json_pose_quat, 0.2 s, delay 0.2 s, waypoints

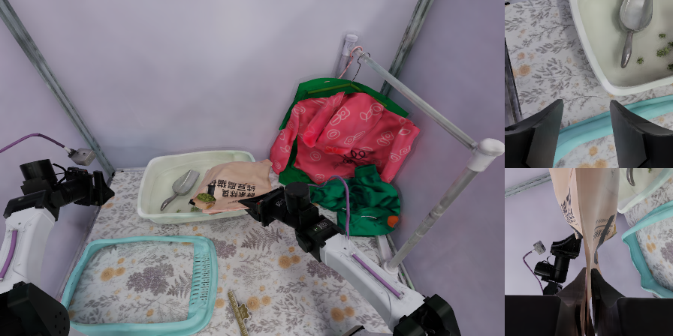R 353 -43 281, 68 65 -35, -38 -9 -92, 5. L 438 397 256, 80 -22 -56, -25 -97 1, 48. Camera -54 -48 873, 67 -3 -74, -5 -100 -1
{"right": {"position": [0.353, -0.043, 0.281], "rotation": [0.545, -0.718, 0.398, -0.171], "gripper": 0.005}, "left": {"position": [0.438, 0.397, 0.256], "rotation": [0.067, 0.876, -0.110, 0.464], "gripper": 0.048}}

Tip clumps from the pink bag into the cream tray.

{"right": {"position": [0.309, -0.052, 0.283], "rotation": [0.552, -0.720, 0.388, -0.160], "gripper": 0.000}, "left": {"position": [0.438, 0.396, 0.256], "rotation": [0.063, 0.878, -0.115, 0.461], "gripper": 0.049}}
